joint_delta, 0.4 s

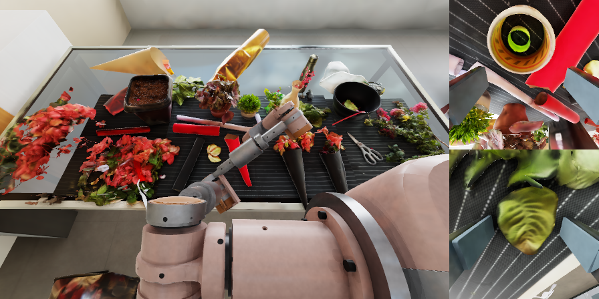R joints 109 -99 -37 -115 -23 118 -5, 261 -541 15, 0 0 -100, -83 -55 0, 70. L joints -110 -94 145 -109 6 125 91, 439 221 100, 26 21 -94, -63 77 0, 78. Camera 8 320 757, 50 2 -87, 2 -100 -1

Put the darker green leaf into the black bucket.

R484513488502530504521489 L500500500500500500500499
